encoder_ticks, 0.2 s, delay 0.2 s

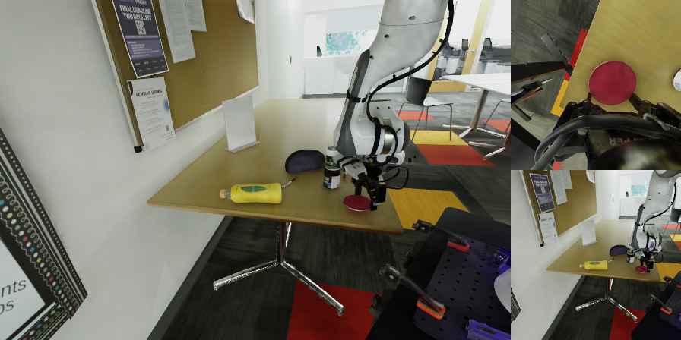R joints -12 35 -12 -138 32 170 68, 391 -230 17, -2 0 -100, 84 -54 -2, 85. Camera 140 496 514, 66 -60 -45, -70 -71 -6
1907,2446,1914,480,2410,3984,2823,85

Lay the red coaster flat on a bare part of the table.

1871,2474,1958,495,2425,4022,2798,64
